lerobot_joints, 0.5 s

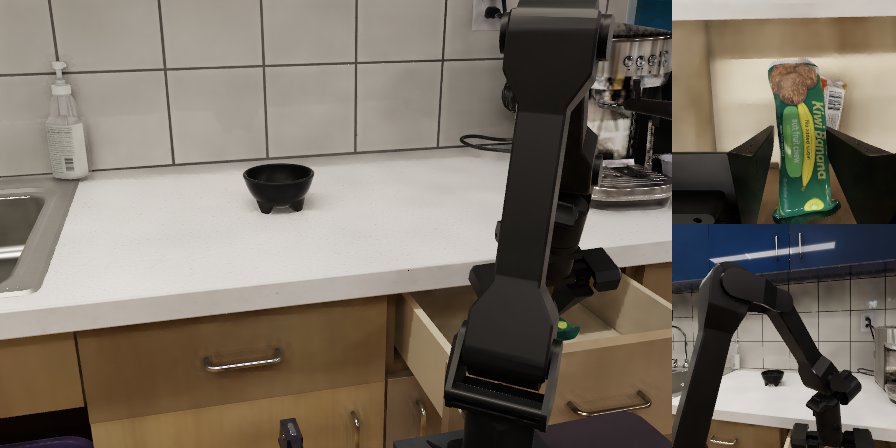R joints -39 105 52 -20 -8 -36, 288 -206 138, 31 -8 -95, -5 -100 6, 39. Camera -437 253 572, 91 -23 -35, -24 -97 0
{"j1.pos": -39.3, "j2.pos": 105.2, "j3.pos": 52.3, "j4.pos": -20.1, "j5.pos": -7.8, "j6.pos": -35.7, "grip.pos": 45}

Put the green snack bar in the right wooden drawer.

{"j1.pos": -38.8, "j2.pos": 124.1, "j3.pos": 46.4, "j4.pos": 8.6, "j5.pos": -12.9, "j6.pos": -36.8, "grip.pos": 39}
